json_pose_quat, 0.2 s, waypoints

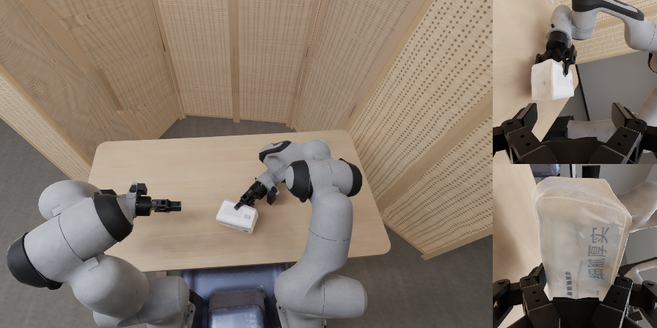R 361 -17 90, -69 72 -4, -1 4 100, 64. L 339 207 205, 4 -98 -21, -21 -22 95, 85. Camera -83 -39 1175, 53 -2 -85, -4 -100 0
{"right": {"position": [0.361, -0.017, 0.090], "rotation": [0.265, 0.261, -0.671, -0.642], "gripper": 0.064}, "left": {"position": [0.339, 0.207, 0.205], "rotation": [0.621, 0.776, -0.071, 0.084], "gripper": 0.085}}

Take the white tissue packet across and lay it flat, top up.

{"right": {"position": [0.374, -0.010, 0.092], "rotation": [0.249, 0.244, -0.661, -0.664], "gripper": 0.022}, "left": {"position": [0.342, 0.208, 0.204], "rotation": [0.629, 0.771, -0.055, 0.086]}}
